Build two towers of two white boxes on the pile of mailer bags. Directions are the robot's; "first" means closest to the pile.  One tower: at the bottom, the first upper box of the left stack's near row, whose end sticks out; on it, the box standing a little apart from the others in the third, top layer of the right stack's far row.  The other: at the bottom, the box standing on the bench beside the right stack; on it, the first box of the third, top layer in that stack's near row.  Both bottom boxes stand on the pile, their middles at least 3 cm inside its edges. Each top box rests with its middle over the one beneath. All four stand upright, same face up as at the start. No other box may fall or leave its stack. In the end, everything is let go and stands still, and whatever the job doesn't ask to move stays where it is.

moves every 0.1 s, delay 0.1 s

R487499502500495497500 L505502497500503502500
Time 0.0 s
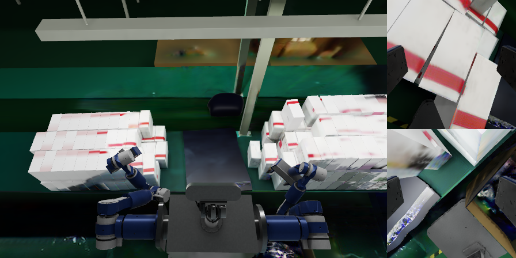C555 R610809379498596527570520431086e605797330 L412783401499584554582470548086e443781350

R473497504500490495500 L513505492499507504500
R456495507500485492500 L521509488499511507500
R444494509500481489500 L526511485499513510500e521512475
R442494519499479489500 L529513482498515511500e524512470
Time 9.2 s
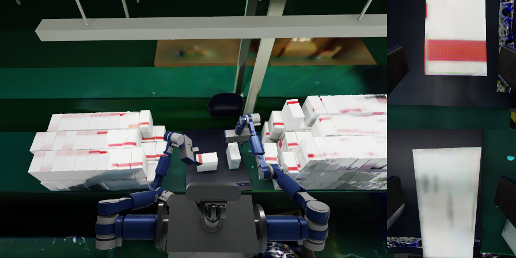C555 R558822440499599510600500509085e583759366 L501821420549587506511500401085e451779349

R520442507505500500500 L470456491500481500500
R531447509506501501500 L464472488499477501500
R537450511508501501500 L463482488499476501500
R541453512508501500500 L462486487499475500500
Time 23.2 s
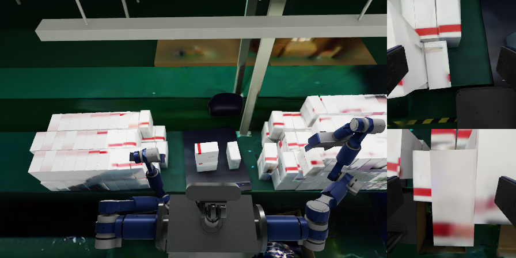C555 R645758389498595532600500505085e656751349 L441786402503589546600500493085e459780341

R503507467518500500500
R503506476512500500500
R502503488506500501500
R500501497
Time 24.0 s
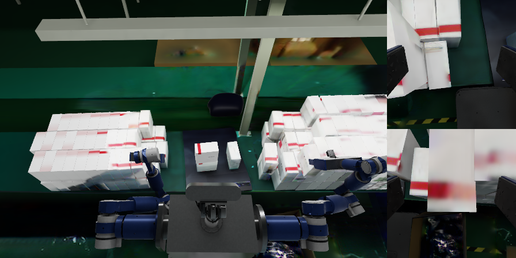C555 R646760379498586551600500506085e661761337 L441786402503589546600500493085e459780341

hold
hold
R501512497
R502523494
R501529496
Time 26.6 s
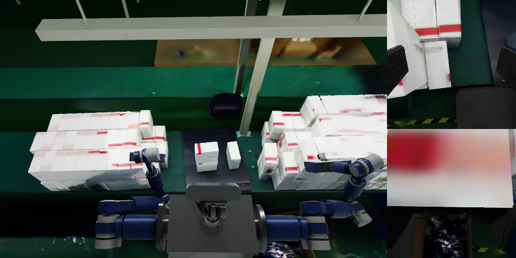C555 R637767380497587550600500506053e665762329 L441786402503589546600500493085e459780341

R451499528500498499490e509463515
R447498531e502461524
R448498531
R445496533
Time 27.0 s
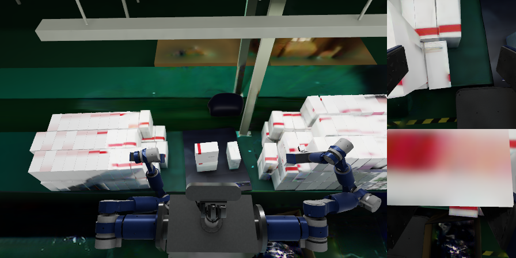C555 R614768393497587549600499507053e662751341 L441786402503589546600500493085e459780341

R443496533501498500490
R443498533
R443499532
R444509529
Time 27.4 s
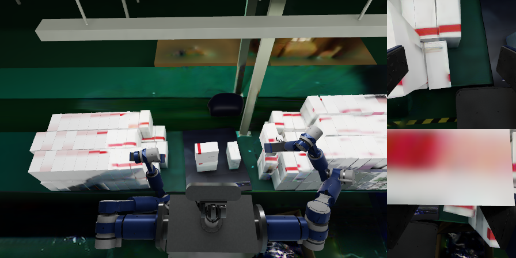C555 R594767406497587549600499508053e645751357 L441786402503589546600500493085e459780341

R445518526
R450532519e460523506
R455541515500499501490e466530498
R461545510
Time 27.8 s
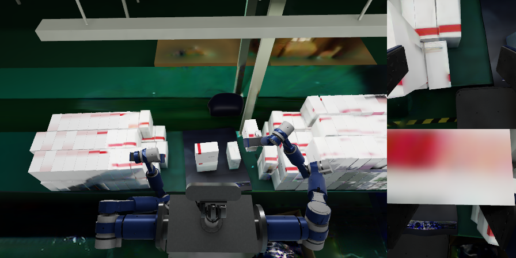C555 R570780417495587550600500509053e626758364 L441786402503589546600500493085e459780341

R467546507
R476539505
R484534503
R491531502
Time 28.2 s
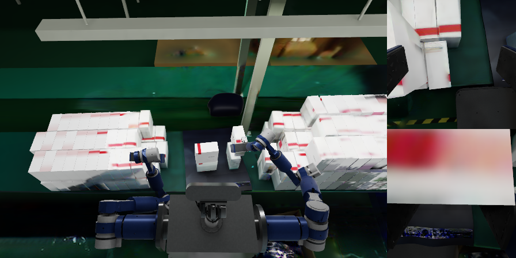C555 R560796420495587549600500509053e620767360 L441786402503589546600500493085e459780341

R494530501
R498524500
R500518500e499512491
R500508500e498508494
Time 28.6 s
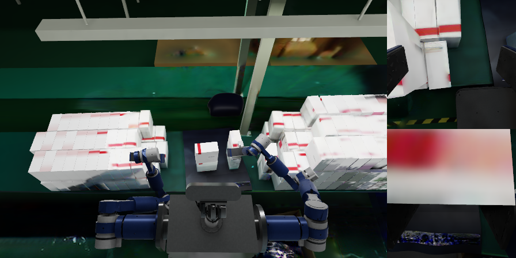C555 R558806420495587549600501509053e619772357 L441786402503589546600500493085e459780341

R501502500
hold
hold
R500500500500500499520
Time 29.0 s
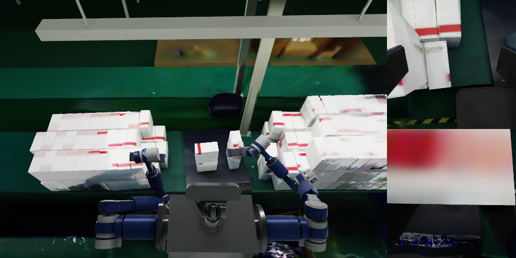C555 R558807420495587549600501509053e619773356 L441786402503589546600500493085e459780341

R500500500500500499520
R500500500500500500513
hold
hold
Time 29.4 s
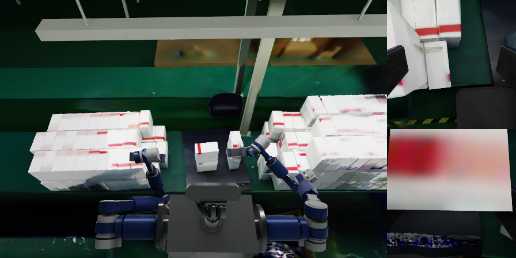C555 R558806420495587550600500509072e618773356 L441786402503589546600500493085e459780341

hold
R500487498500500500514
R500474495500500500514
R504462489501500500505
R510456482
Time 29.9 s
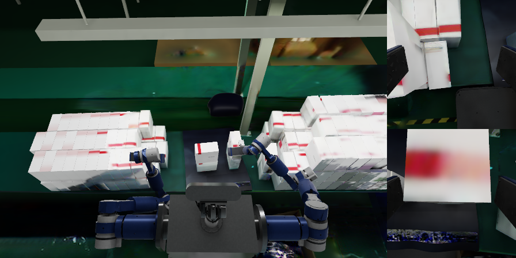C555 R559797417496587550600500509085e619770359 L441786402503589546600500493085e459780341

R520462472
R528470464
R527479466
R523484472e509501498
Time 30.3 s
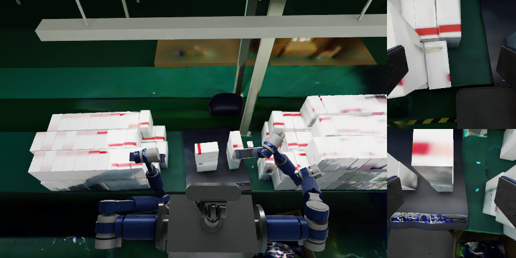C555 R567785406496587550600500509085e621766361 L441786402503589546600500493085e459780341

R513492485e503503498
R504499496
hold
hold
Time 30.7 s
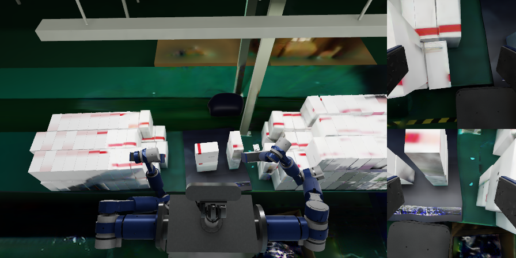C555 R572781400496586550600500509085e623765361 L441786402503589546600500493085e459780341

hold
hold
hold
hold
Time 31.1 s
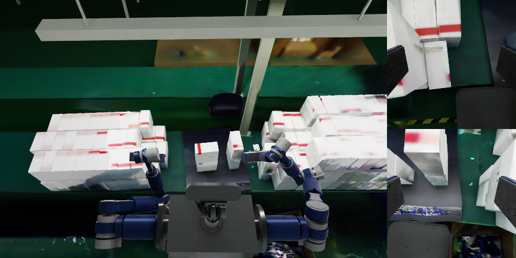C555 R572781400496586550600500509085e623765361 L441786402503589546600500493085e459780341

hold
hold
hold
hold
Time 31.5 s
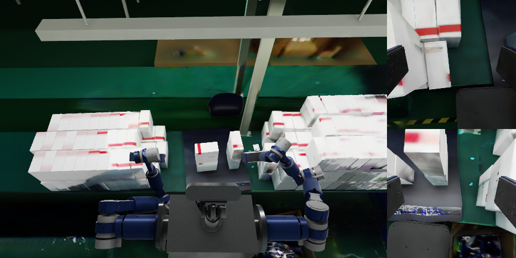C555 R572781400496586550600500509085e623766361 L441786402503589546600500493085e459780341

hold
hold
hold
hold
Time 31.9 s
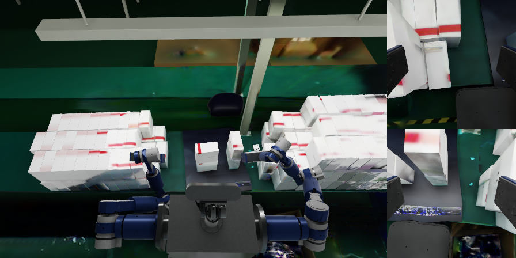C555 R572781400496586550600500509085e623765361 L441786402503589546600500493085e459780341

done
